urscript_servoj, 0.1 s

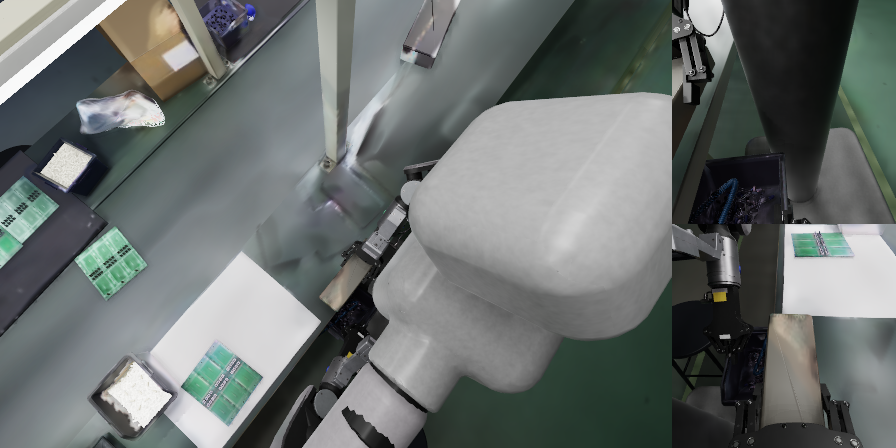R joints -22 36 -38 -125 -12 20 44, 131 65 44, 0 82 -58, 100 0 -1, 62. L joints 3 77 87 -105 6 -23 5, 21 158 -60, 7 -76 -64, -99 0 -11, 2. Camera 118 163 873, 15 -19 -97, -78 -62 0
servoj([-0.3825, 0.6319, -0.6641, -2.1756, -0.2017, 0.3461, 0.7676]) # right
rq_move(31) # right
servoj([0.0528, 1.3512, 1.5220, -1.8338, 0.1032, -0.3940, 0.0861]) # left
rq_move(249) # left

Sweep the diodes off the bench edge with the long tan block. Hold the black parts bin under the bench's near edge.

servoj([-0.3974, 0.6986, -0.5855, -2.1768, -0.1380, 0.2996, 0.7931]) # right
rq_move(179) # right
rq_move(255) # left
